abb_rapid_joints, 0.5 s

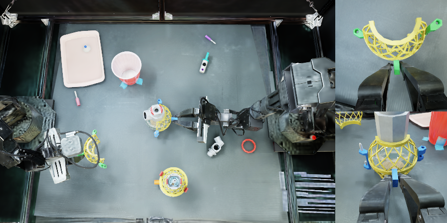R joints 1 22 60 8 -68 -2, 14 -49 47, 9 96 -25, 100 -10 0, 8. L joints -50 -22 57 38 49 -92, -109 251 86, 15 -47 -87, -95 -31 0, 7. Camera -207 -15 934, 27 -1 -96, 0 -100 1
T_ROB_R: MoveAbsJ [0.6,21.8,59.9,7.7,-68.2,-1.7], vmax, fine, tool0;
T_ROB_R: g_MoveTo 7.7;
T_ROB_L: MoveAbsJ [-49.7,-21.7,57.2,37.9,49.0,-91.6], vmax, fine, tool0;
T_ROB_L: g_MoveTo 7.1;

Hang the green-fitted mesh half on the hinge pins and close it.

T_ROB_R: g_MoveTo 0.0;
T_ROB_L: MoveAbsJ [-36.0,-8.8,47.1,39.7,47.8,-96.4], vmax, fine, tool0;
T_ROB_L: g_MoveTo 0.0;
